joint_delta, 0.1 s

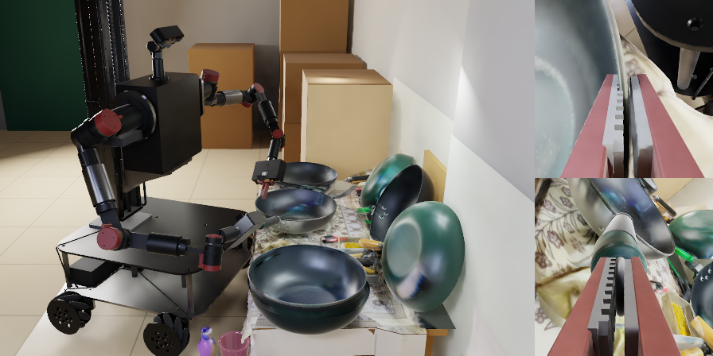R joints 121 -72 -111 -62 101 76 -136, 399 -105 147, 9 96 -26, 69 13 71, 4. L joints 16 18 30 -105 47 -33 -59, 272 300 80, 1 -68 -73, -91 29 -28, 3. Camera 978 -1620 909, -32 88 -34, 94 34 0

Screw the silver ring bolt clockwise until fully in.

R499499501504502501539496 L500500500500500500500497
